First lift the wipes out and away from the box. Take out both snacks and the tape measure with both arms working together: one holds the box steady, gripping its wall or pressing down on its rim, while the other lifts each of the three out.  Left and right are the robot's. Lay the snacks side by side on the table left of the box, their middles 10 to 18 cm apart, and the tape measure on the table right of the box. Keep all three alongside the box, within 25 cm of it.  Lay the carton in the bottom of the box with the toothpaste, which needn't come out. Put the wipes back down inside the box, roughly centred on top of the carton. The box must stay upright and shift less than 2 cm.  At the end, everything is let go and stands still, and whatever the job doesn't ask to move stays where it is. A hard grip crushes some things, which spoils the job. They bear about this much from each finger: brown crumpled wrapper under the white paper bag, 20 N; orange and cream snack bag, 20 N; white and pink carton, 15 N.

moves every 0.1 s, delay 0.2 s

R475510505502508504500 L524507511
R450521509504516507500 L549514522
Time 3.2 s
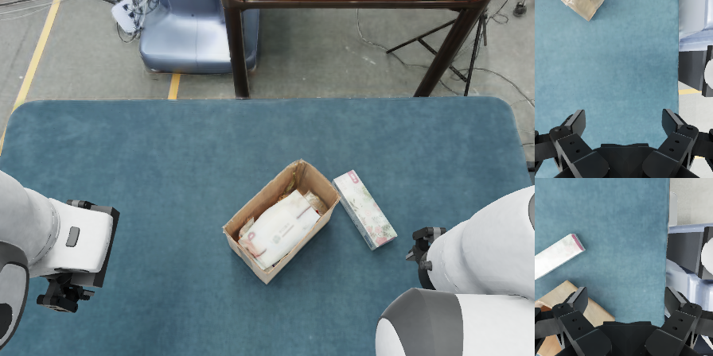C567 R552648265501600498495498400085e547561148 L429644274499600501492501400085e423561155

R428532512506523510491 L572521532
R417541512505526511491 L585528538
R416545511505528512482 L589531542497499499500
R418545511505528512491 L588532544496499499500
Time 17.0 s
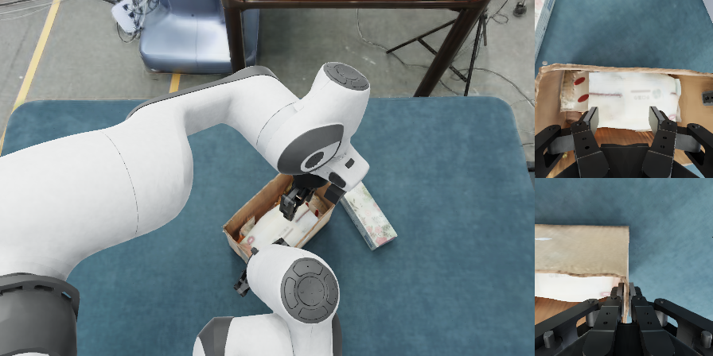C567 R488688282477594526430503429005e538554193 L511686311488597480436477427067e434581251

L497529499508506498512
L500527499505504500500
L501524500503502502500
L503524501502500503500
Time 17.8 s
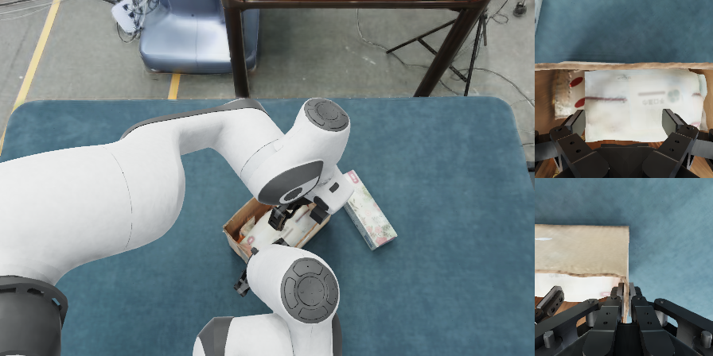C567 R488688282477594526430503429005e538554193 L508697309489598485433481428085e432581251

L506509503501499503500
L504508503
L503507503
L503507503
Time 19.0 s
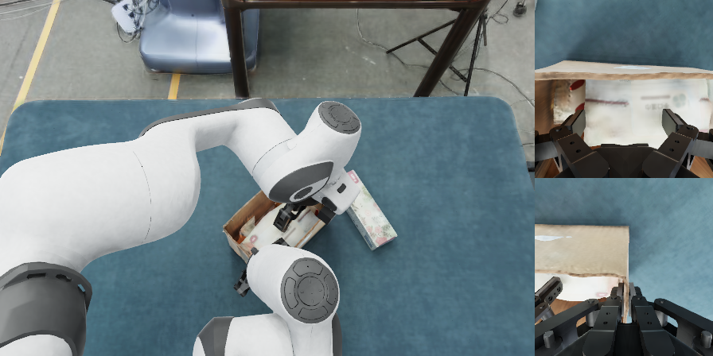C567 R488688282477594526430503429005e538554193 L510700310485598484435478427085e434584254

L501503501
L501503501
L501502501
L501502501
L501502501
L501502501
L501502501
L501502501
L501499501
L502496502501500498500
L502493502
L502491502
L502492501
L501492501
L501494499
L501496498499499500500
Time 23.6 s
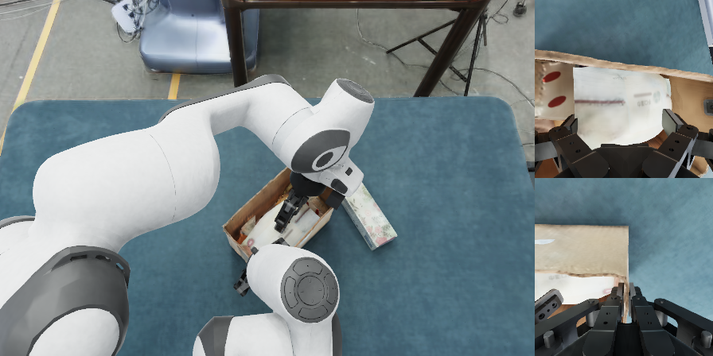C567 R488688283477594526430503429005e538554193 L505694306470587462451451428085e441593258

L498475486488499503500
L502478490489499502487
L505479493489499501487
L507480495490499500477
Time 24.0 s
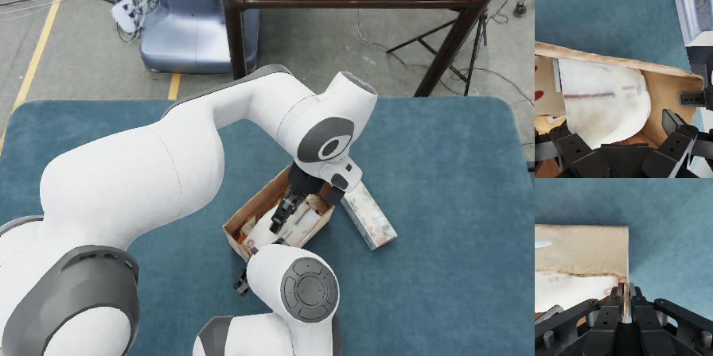C567 R488688283477594526430503429005e538554193 L502690304464582455456442431084e443595259

L507480495489499500488
L508480495490500499474
L507480495489500499484
L508480496490500498473
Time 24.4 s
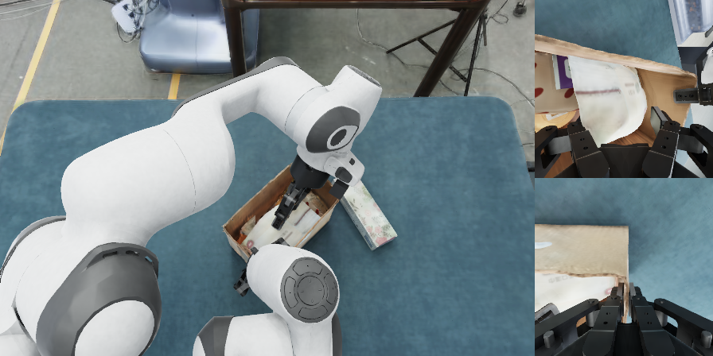C567 R488688283477594526430503429005e538554193 L503689305461578451460438433059e447600261

L506479494489501499486
L506480493491501498460
L504480490491502497465
L504481490493502496467
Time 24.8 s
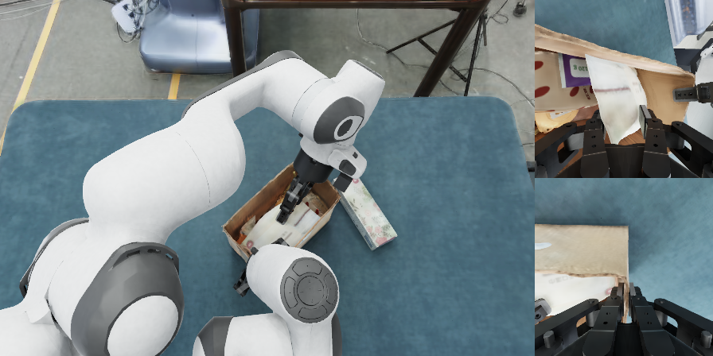C567 R488688282477594526430503429005e538554193 L504689307460575448462434435033e451605262

L504481490494502495468
L504480490494502495468
L504480490494502495490
L504481490494502496490
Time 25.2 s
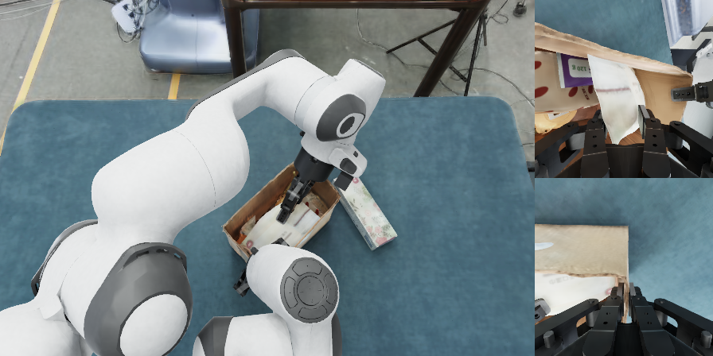C567 R488688282477594526430503429005e538554193 L504689307460574447462433436032e452607262

L504482490496501497490
L504485491497501498490
L505489492
L504493493
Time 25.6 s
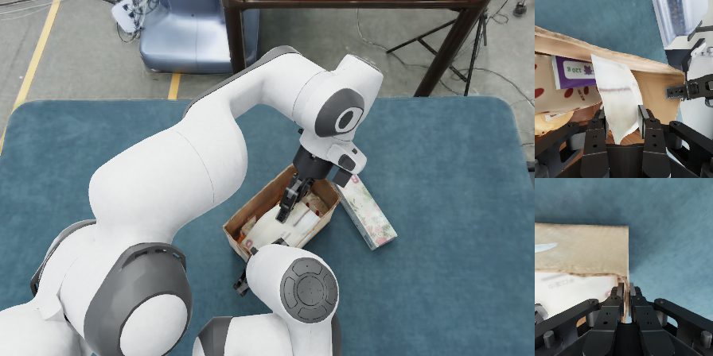C567 R488688282477594526430503429005e538554193 L504686306461573444459432439031e452606262

L504497494
L504499494
L504499494
L504499494
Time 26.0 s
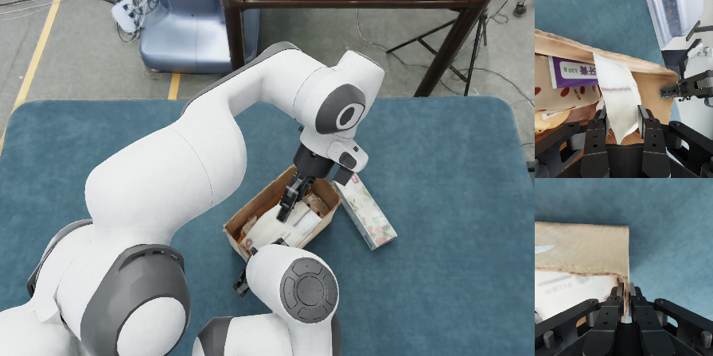C567 R488688282477594526430503429005e538554193 L504684306462573444459432440031e452604261

L504499494
L504499494
L503499495
L503499495
L503499495
L503500495
L503500495
L502492501502500499490
L502485507504500497490
L501477512506500496490
L500472517508499495490
L499460517510497494490
L497451516511495494490
L496445515512493494490
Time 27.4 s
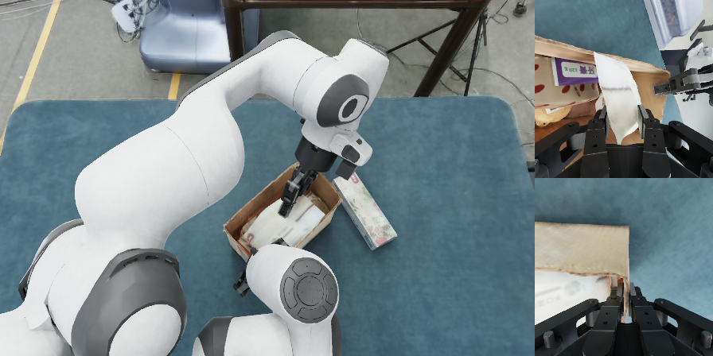C567 R488688282477594526430503429005e538554193 L505676308464577447456436437031e451600259

L492444514513492495490
L487445511512490497490
L484448508512488497490
L461463501508484499490
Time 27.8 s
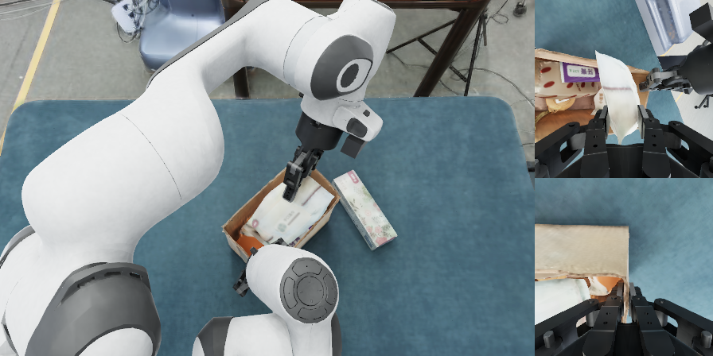C567 R488688282477594526430503429005e538554193 L506656310473583451454445431031e446591255

L439478494504480501490
L419497489500477503490
L405510484497476505490
L401517479495476506490
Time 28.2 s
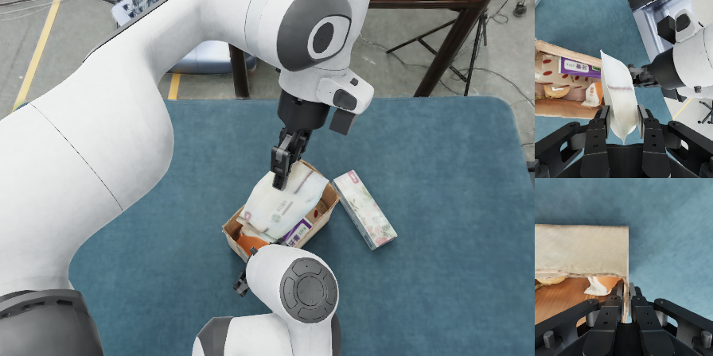C567 R488688282477594526430503429005e538554193 L496642308483585450462447424029e436579249

L404520478496476506490
L408520477496477505490
L409519477497478505490
L408518478497478505490
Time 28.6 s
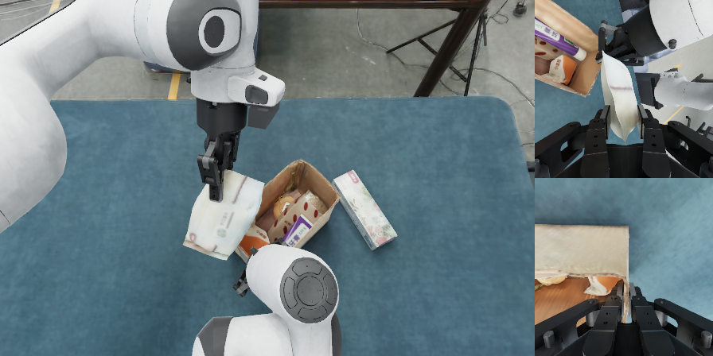C567 R488688282477594526430503429005e538554193 L469644301494578437482437424029e423570240

L407517478497478506490
L409523479496479505490
L411529479495480505490
L421544483494483504490
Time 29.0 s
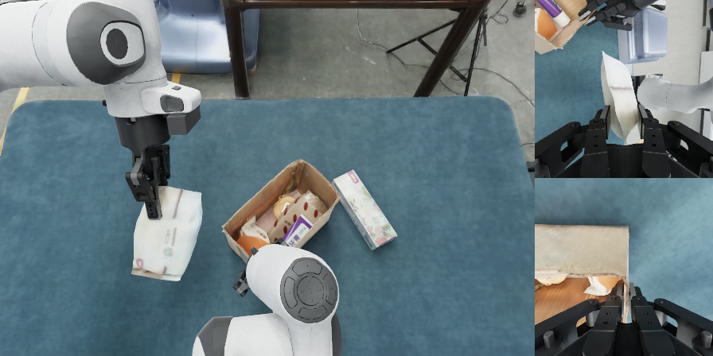C567 R488688282477594526430503429005e538554193 L443646295506572431500431428029e415565231

L431556487494486503490
L445570493494490502490
L454581498494493502490
L459589502493496502490
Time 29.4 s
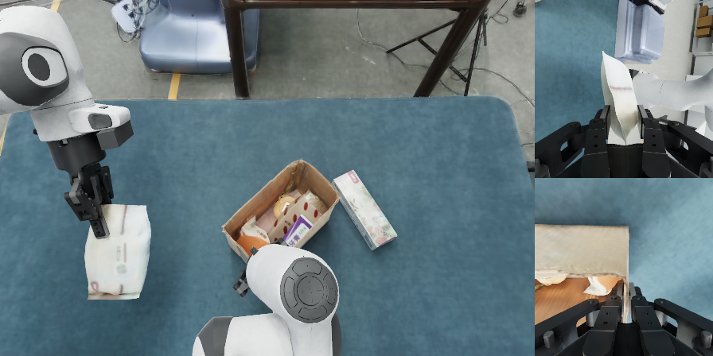C567 R488688282477594526430503429005e538554193 L423655289518566427512425435029e409565230

L459592504493498502490
L461590505492498502490
L463586507492499503490
L469572509493500503490
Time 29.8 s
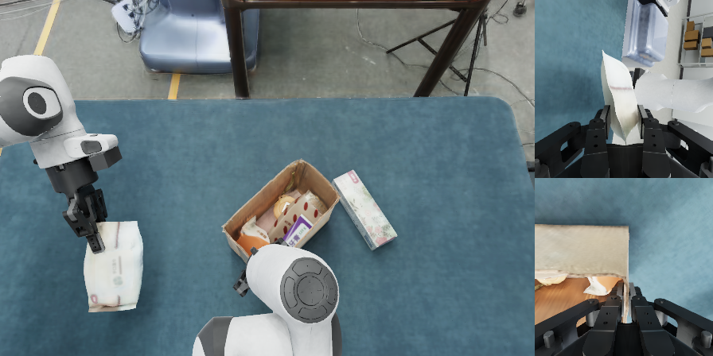C567 R488688282477594526430503429005e538554193 L415677287525558423512419443029e400574238

L476561511494501504490
L482552511495502505490
L485547510495503506490
L485543508495503506490
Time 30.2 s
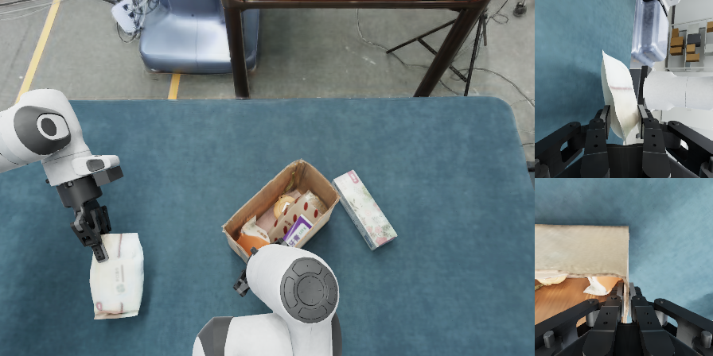C567 R488688282477594526430503429005e538554193 L410693287529551419510414450029e393586247

L485541506494503506490
L484533505495503506490
L483526505497503506490
L483524504499503507490
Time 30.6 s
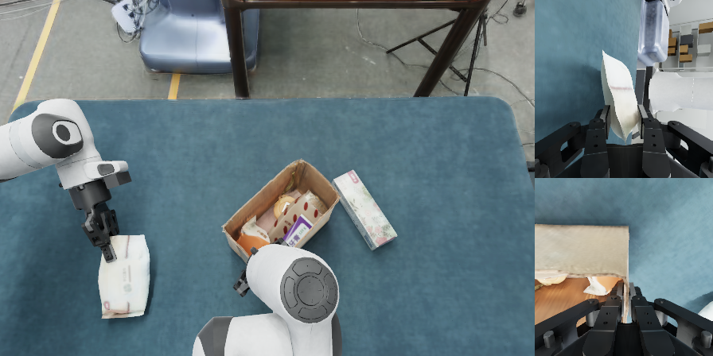C567 R488688282477594526430503429005e538554193 L411701288530546416509411454029e391593253

L483523503500503507490
L483525502500503508490
L484527501500503507490
L485530501500503507514
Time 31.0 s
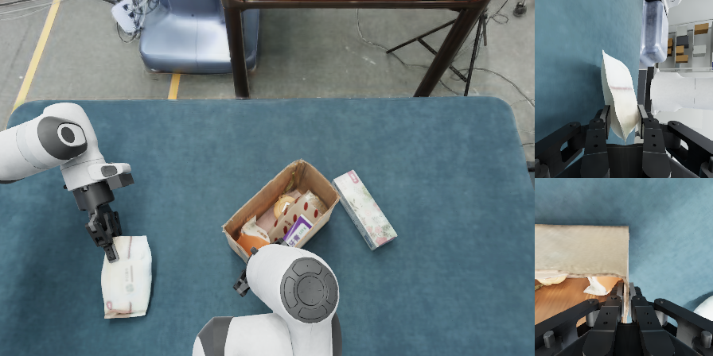C567 R488688282477594526430503429005e538554193 L411704288530545416508411456029e390597254

L486532502501503507512
L486530503501503507531
L486526504502503508525
L485524504502503508518
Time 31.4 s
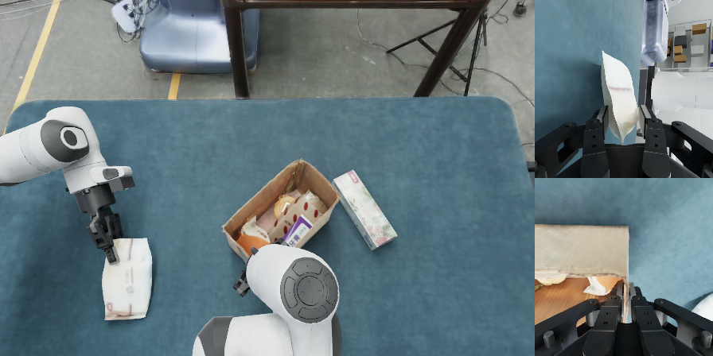C567 R488688282477594526430503429005e538554193 L411707287530543415508410457042e390599255

L485522504502503508509
L485521504503503508500
L485521504503503508500
L487519503502503506500
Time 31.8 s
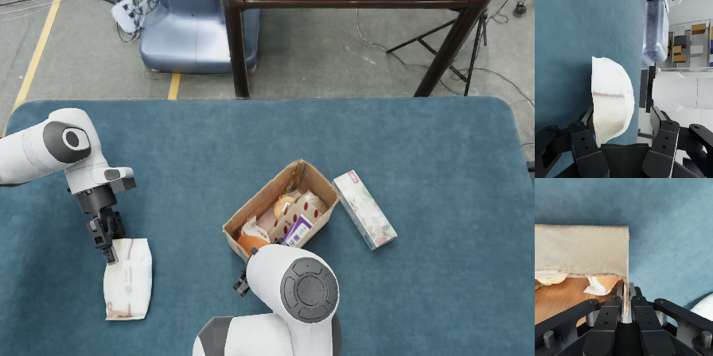C567 R488688282477594526430503429005e538554193 L410708288529544415509410457060e390600256

L491513502501502504500
L495508502
L498503502
hold
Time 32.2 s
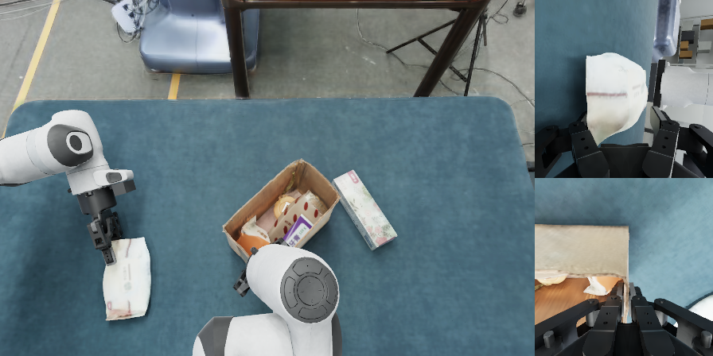C567 R488688282477594526430503429005e538554193 L407713288525546415513411456060e390602257

L500498500
L500497500
L500498499
L500498499
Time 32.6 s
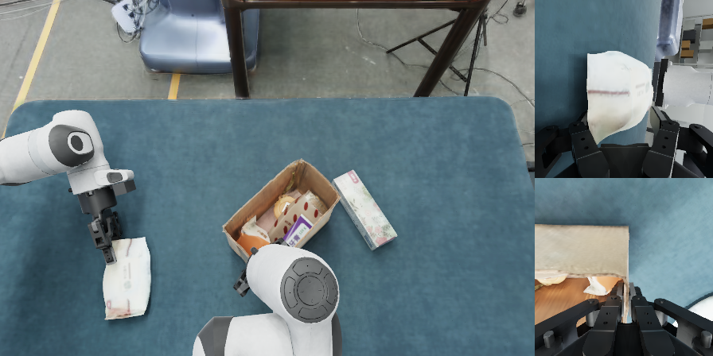C567 R489688282477594526430503429005e538554193 L407713289525547415513412455060e390603257

L500498498
L500498498
L500498498
L500498498
L500498498
L496497511
L492495524
L489485533501500500500
L489476539502500500500
L493460533505501501500
L497445526508502501500
L518438517511508500500
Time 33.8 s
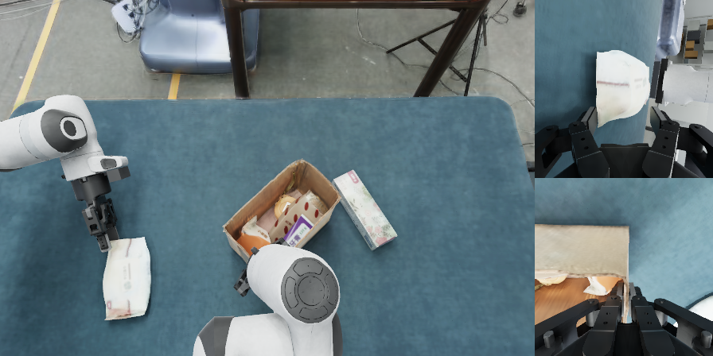C567 R489688282477594526430503429005e538554193 L404706298524551417515414452060e391601257

L537434511513514500500
L559442504514521498500
L573455498514527498500
L579468496515530498500
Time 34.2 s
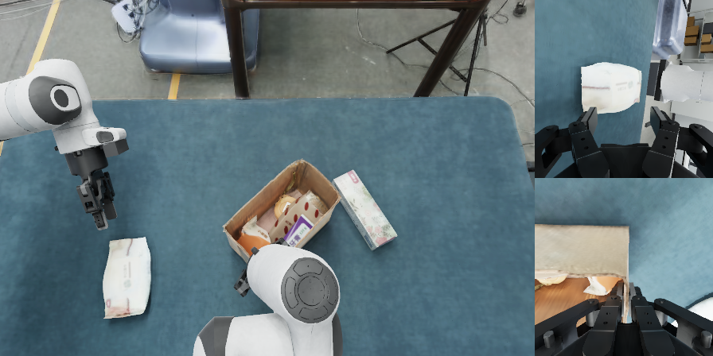C567 R489688282477594526430503429005e538554193 L412688306517561422511421440060e397592254

L580476496515531498500
L578478498515530498508
L575477500514530497508
L572476502514530497515
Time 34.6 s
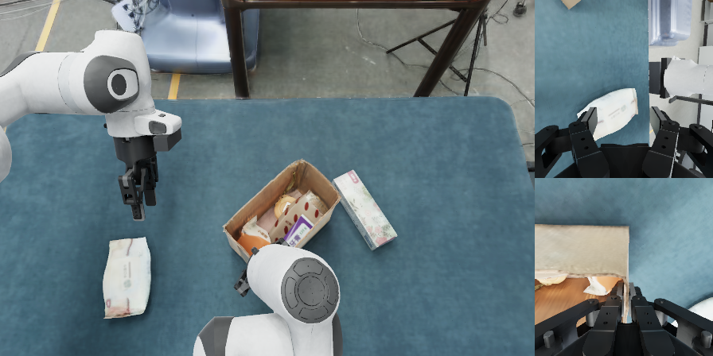C567 R489688282477594526430503429005e538554193 L442677307494574433487432427064e410580249

L572475504514529497508
L574481505515529497507
L577486506515528498500
L575502506514524499500
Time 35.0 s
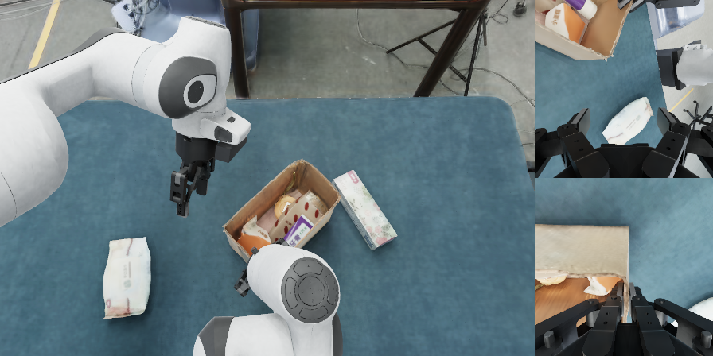C567 R489688282477594526430503429005e538554193 L464670307479582447467443425075e420576246

L572515506513521500500
L568528507511516500500
L566538508510512501500
L546534507506506500500
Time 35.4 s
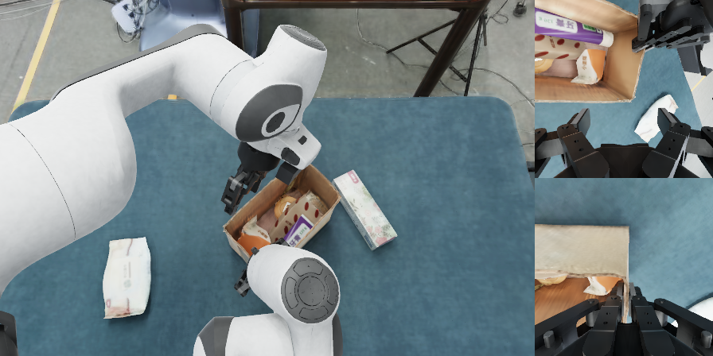C567 R489688282477594526430503429005e538554193 L487669308468589468449455427075e430575246

L526527508
L509517509
L499509511
L498506511
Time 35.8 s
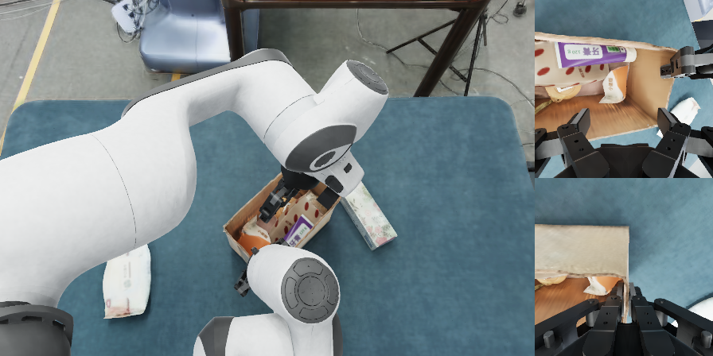C567 R489688282477594526430503429005e538554193 L499677307465590476444459429075e436578248

L501505507
L503504502
L504503498
L503502497
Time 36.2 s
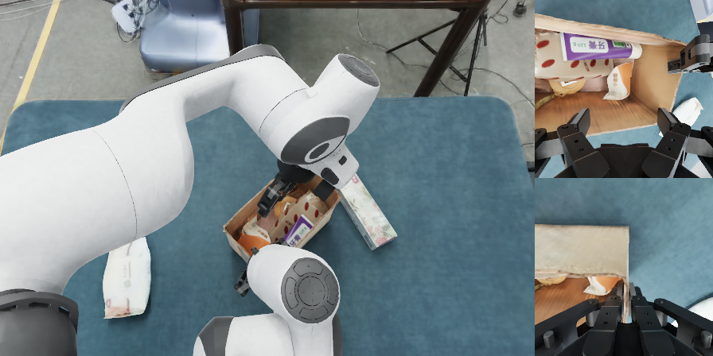C567 R489688282477594526430503429005e538554193 L498677310466591475445459427075e436580250

L503500497
L502498498
L501498498
L500498499
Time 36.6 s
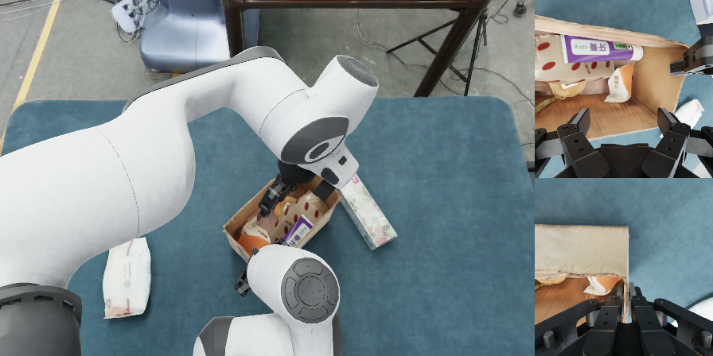C567 R489688282477594526430503429005e538554193 L498678310466591474445459427075e436581250

hold
L498499500
L498499500
L498499500
L498499500
L498499500
L498499500
L498499500
L495514497
L491529495
L488544492
L487555489
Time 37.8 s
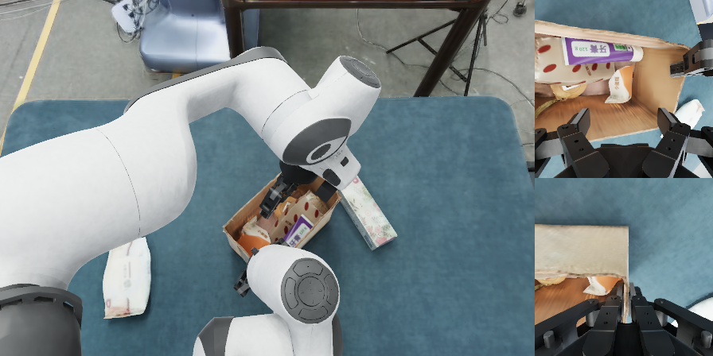C567 R489688282477594526430503429005e538554193 L498679310466591475445459428075e436581251

L486559487
L487560487
L489552488
L490544489
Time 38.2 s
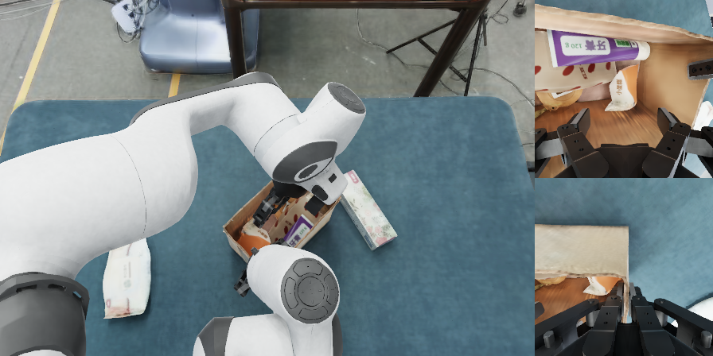C567 R489688282477594526430503429005e538554193 L494694307465590475443458429075e435583253

L491536490
L492531491
L492528491
L491528491
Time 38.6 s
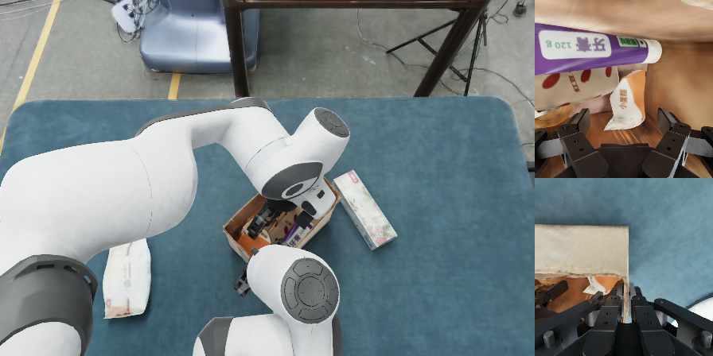C567 R489688282477594526430503429005e538554193 L491705305465590474443458429075e434586255

L491529490
L491530490
L493524492
L496517494
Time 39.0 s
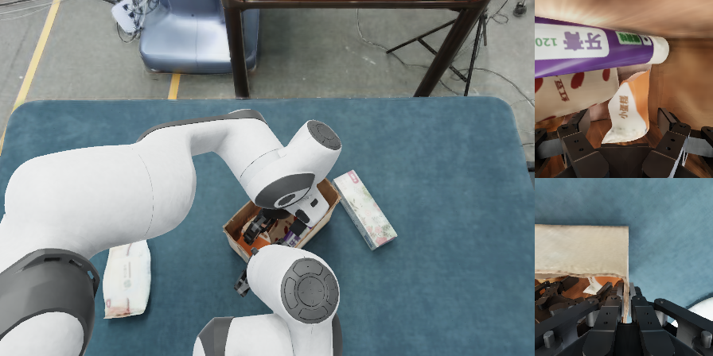C567 R489688282477594526430503429005e538554193 L488712303465590475443458429075e433587256

L499511496
L500507497
L500507497
L500506497
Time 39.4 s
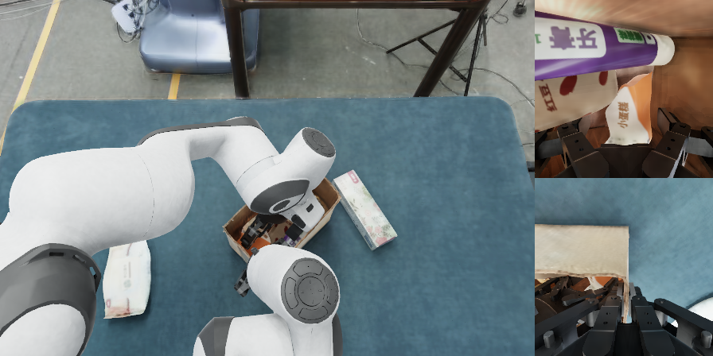C567 R489688282477594526430503429005e538554193 L487714302465590475444458429075e432588257

L500506498
L500506498
L500506498
L500506498
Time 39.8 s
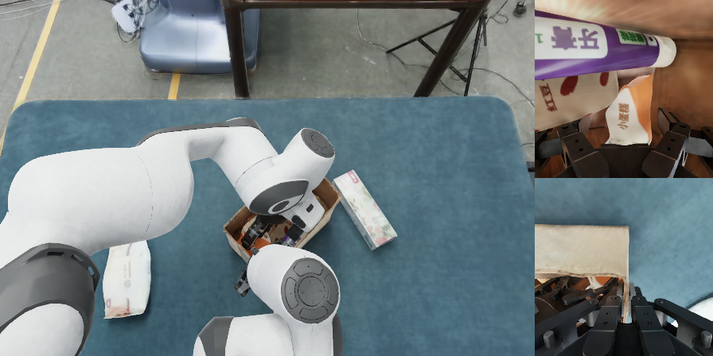C567 R489688282477594526430503429005e538554193 L487714302466590475445459428075e432588257

L499506498
L500506498
L500506498
L500506498
L499506498
L500505498
L500504498
L499503498500500499462
L500502498500500499462
L499501498500500499464
L500499498499500500478
L503498501500500499492
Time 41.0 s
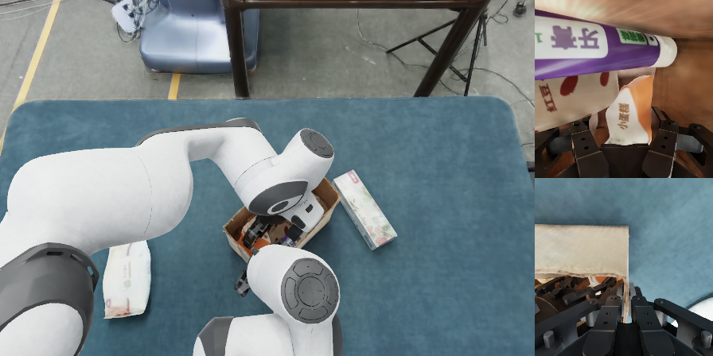C567 R489688282477594526430503429005e538554193 L487715301465590474445458428046e432588257

L505498504
L506485505
L508473506
L509461508
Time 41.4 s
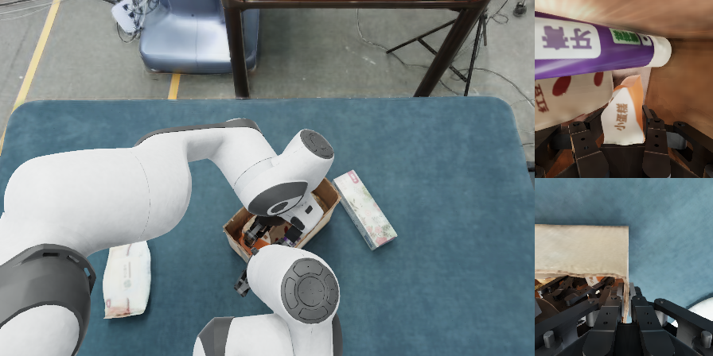C567 R489688282477594526430503429005e538554193 L487714301465590474445458428038e432587256

L509451508
L509445506
L507442504
L505437503496500500500
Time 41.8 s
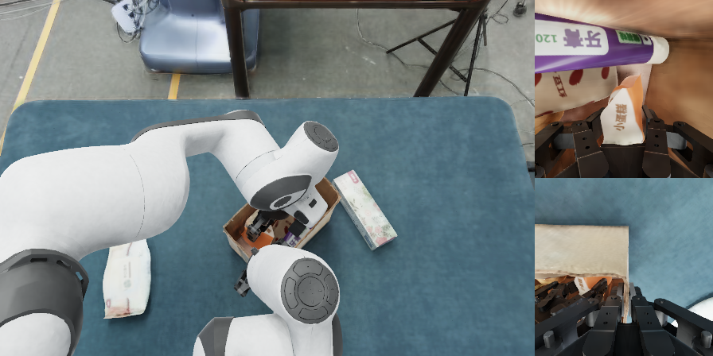C567 R489688282477594526430503429005e538554193 L489706305466591477445461426038e431585255

L504434502496501500500
L502430503495501499500
L502428503495501499500
L501427504495501499500
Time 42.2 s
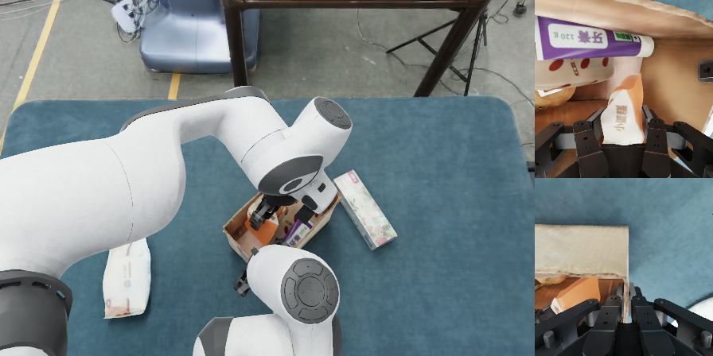C567 R489688282477594526430503429005e538554193 L491691307466591478445461426038e432580251

L500427504495501499500
L500445501495501499500
L500463496495501499500
L502480491495501498500
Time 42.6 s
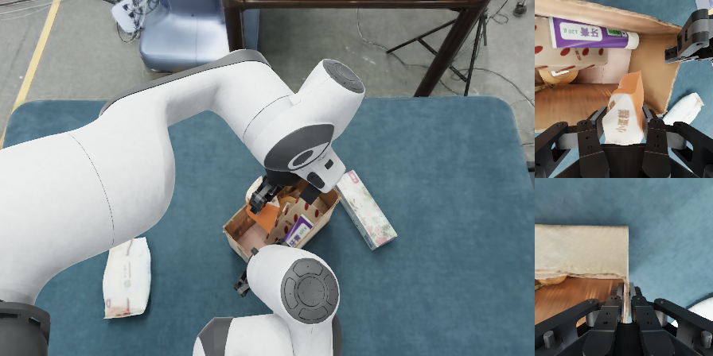C567 R489688282477594526430503429005e538554193 L491673311465591478446461426038e432576247

L503489487494501498500
L504491487493501498500
L503491487493501498500
L503491490495501498500
